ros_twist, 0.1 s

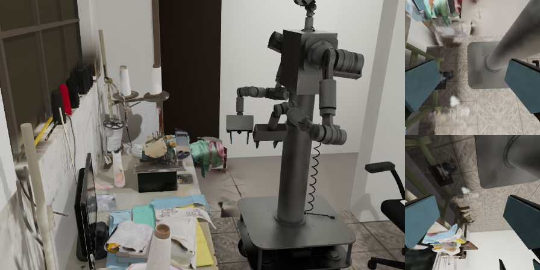R 334 -42 117, 6 37 -93, -98 18 1, 82. L 240 155 174, -2 -58 -82, -100 3 0, 82. Base. Camera 729 1797 841, -9 -93 -34, -99 10 0

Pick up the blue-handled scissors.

right_twist: {linear: {x: 0.000, y: 0.000, z: 0.000}, angular: {x: 0.00, y: 0.00, z: 0.00}}
right_gripper: {position: 0.082}
left_twist: {linear: {x: 0.000, y: 0.000, z: 0.000}, angular: {x: 0.00, y: 0.00, z: 0.00}}
left_gripper: {position: 0.082}
cmd_vel: {linear: {x: 0.050, y: -0.012}, angular: {z: -0.02}}
